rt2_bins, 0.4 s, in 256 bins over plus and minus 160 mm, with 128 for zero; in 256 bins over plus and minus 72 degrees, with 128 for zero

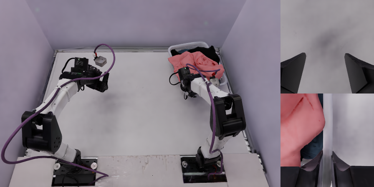R 376 -326 88, 34 -68 -65, -94 -20 -28, 14. L 379 196 150, 55 -40 -74, -50 -86 9, 75. Camera -163 8 948, 52 -2 -86, -2 -100 1

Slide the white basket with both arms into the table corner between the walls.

0 99 133 128 128 129 154 255 154 62 122 127 126 123 93
